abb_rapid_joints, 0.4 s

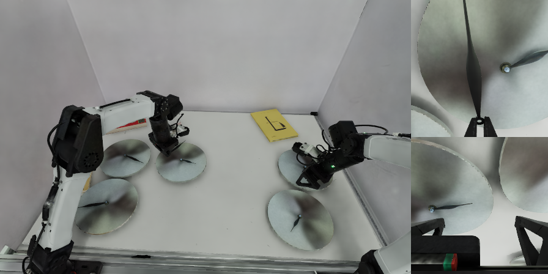R joints 3 91 56 -38 -19 -42, 326 -328 79, 26 34 -90, -75 66 3, 96. L joints -28 130 113 -70 0 16, 402 180 78, 6 -3 -100, -70 -71 -2, 8. Camera -148 9 691, 73 3 -69, 5 -100 1
T_ROB_R: MoveAbsJ [3.1,90.6,55.7,-37.5,-19.3,-42.5], vmax, fine, tool0;
T_ROB_R: g_MoveTo 95.6;
T_ROB_L: MoveAbsJ [-28.4,129.9,113.1,-69.6,0.2,16.0], vmax, fine, tool0;
T_ROB_L: g_MoveTo 8.5;

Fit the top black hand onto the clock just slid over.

T_ROB_R: MoveAbsJ [-14.6,88.1,50.6,-37.0,-18.9,-48.8], vmax, fine, tool0;
T_ROB_L: MoveAbsJ [-33.3,145.6,139.3,-82.4,0.1,22.8], vmax, fine, tool0;
T_ROB_L: g_MoveTo 0.0;
